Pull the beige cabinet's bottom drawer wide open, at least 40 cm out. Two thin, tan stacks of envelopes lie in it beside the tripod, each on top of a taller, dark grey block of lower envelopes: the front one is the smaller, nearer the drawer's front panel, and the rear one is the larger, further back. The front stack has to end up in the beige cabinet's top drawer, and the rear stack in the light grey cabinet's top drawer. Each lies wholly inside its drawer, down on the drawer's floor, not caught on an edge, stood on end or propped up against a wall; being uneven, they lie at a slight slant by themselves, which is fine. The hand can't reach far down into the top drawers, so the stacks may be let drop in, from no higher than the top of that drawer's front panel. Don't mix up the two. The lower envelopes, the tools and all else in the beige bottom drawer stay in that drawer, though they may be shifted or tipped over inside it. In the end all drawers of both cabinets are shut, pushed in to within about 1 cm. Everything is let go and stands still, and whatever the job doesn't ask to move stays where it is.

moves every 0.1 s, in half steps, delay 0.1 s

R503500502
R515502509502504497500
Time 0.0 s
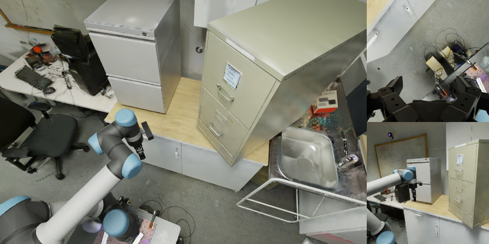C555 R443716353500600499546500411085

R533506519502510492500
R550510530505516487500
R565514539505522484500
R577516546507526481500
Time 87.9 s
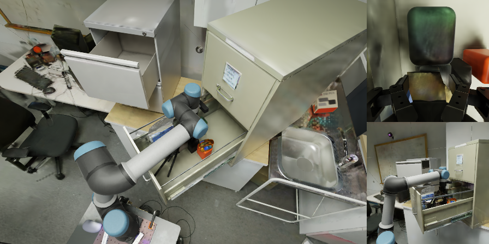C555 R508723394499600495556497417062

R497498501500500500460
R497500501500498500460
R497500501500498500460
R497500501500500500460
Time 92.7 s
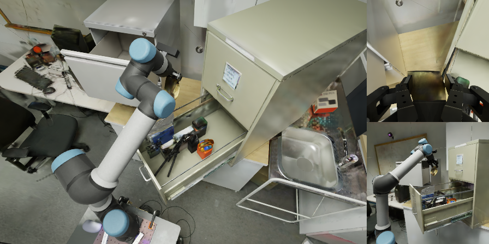C555 R484638419528575560588504453050

R452386549538480490490
R452386546539482493490
R445386542538486495490
R440388541538490499490
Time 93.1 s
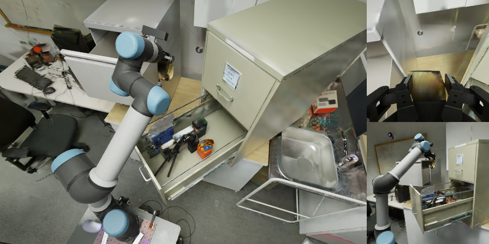C555 R476620427525559577592510463050

R430394540536494503490
R424398538534498506490
R413406537530502508490
R411410536529506510490
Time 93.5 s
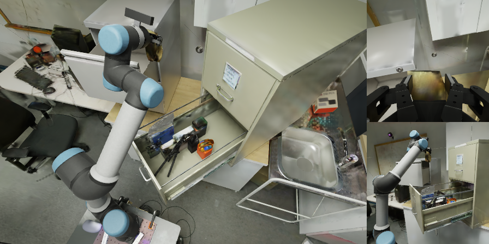C555 R463600434522542588592520467050

R413422532523508512490
R421432527521510512490
R451460515511506509490
R480486507505502503490
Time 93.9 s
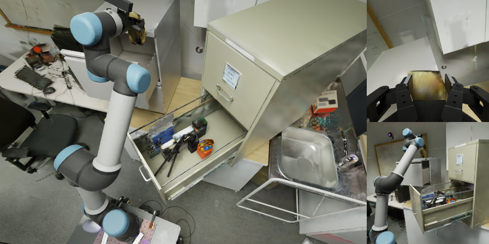C555 R449588438525531592589531466050

hold
hold
hold
hold
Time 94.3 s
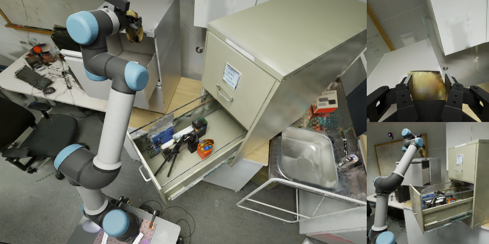C555 R449588439524531592589531466050

R494528515491496499490
R474604555467488497490
R442704593436474490490
R406780607414462484490
R431694566442470489490
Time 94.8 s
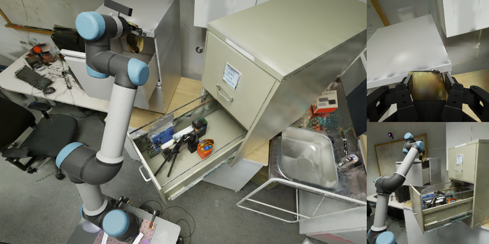C555 R440618452515559579594515471050

R420690545442468489490
R416682527444464488490
R412682522443464487490
R458584508474482494490
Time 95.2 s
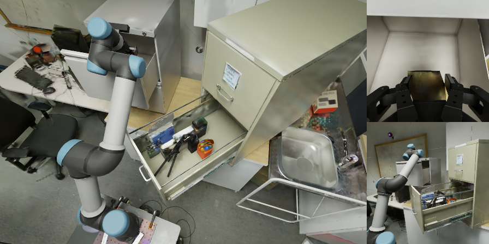C555 R425652458506583556599500490050

R489524503493496500490
R499506502
R499504502
hold
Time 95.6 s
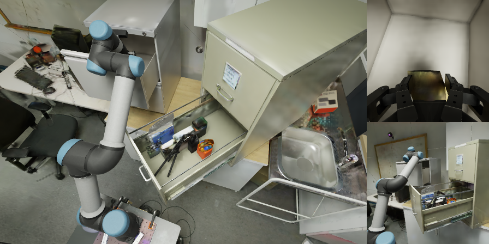C555 R423655458505585553600500491050

hold
hold
hold
hold
R500500500500500500526
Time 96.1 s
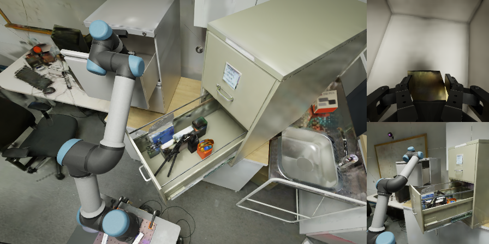C555 R423655458505585553600500491050

R500500500500500500526
R500500500500500500526
R500500500500500500521
R500500500500500500510
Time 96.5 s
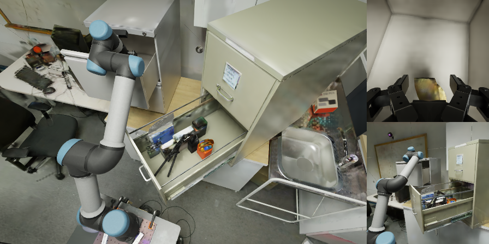C555 R423655458505585553600500491076

hold
hold
hold
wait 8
R503476499505500499486
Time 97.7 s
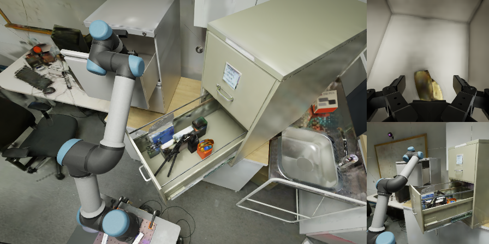C555 R423655458505585553600500491076

R505450496511500497486
R508418486518500497462
R509404477524502495474
R506396459531502495468
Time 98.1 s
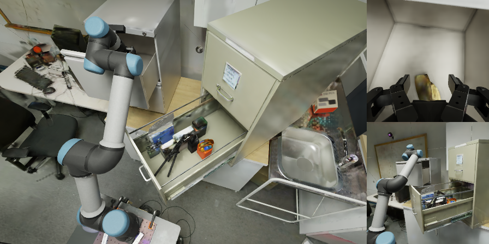C555 R424643457506579561600499491048

R499394443535502495481
R494402424538502495487
R492408416536502494494
R490414408536502494490
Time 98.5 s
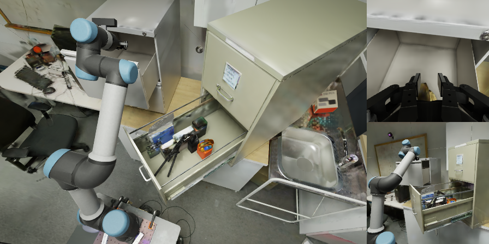C555 R423626445509563577599498490025

R490414408536502494494
R490416408539502493490
R490418408539502493495
R490418408538502495490
